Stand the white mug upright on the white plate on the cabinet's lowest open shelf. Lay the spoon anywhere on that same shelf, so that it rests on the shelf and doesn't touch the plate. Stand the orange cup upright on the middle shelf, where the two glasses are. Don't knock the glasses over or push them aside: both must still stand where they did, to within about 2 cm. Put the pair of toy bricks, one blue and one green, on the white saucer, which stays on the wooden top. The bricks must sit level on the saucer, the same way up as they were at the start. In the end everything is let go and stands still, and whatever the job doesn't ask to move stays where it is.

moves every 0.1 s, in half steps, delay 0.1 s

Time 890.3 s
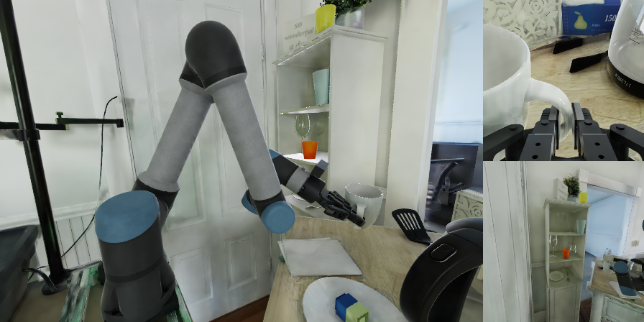C511 R574567367575549456449500414010

hold
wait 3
R501502519498496501490
R500504575497484499490
R492506655495468498490
R475510740492450496490
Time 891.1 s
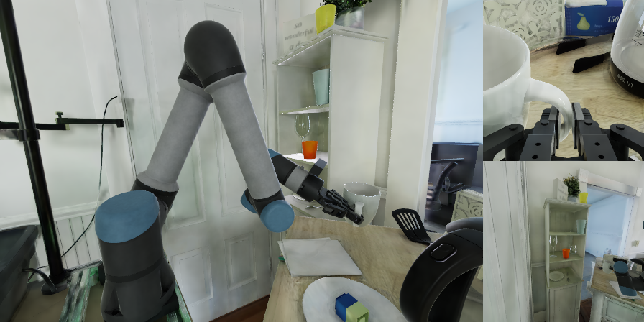C511 R573566370576549457451500413010

R477510712492456496490
R451514760492444495490
R422516788491438493490
R432514733492450495490
R409516746492446495490
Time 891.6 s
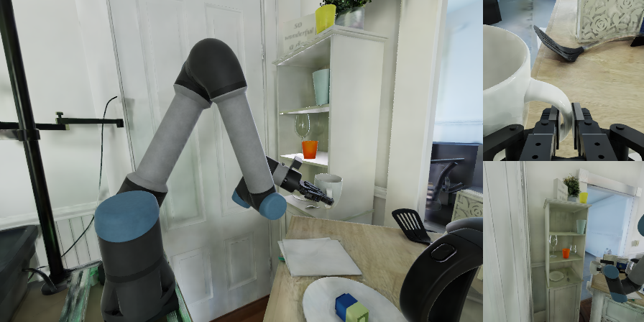C511 R568567406586545477475498403010

R402516727493450494490
R410514692494456496490
R432512637497468497490
R455510585497480499490
R476508545497490499490
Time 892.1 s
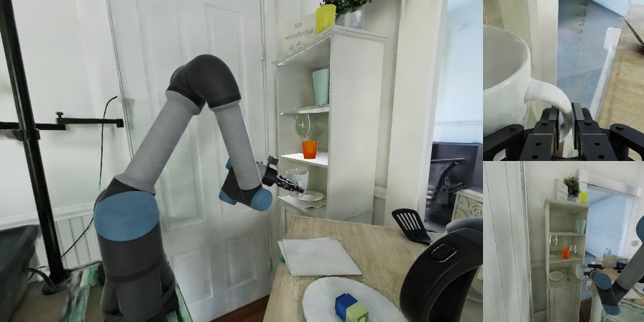C511 R555569437590543497499495400010

R489506523
R495506510
R500504504
R501504502
hold
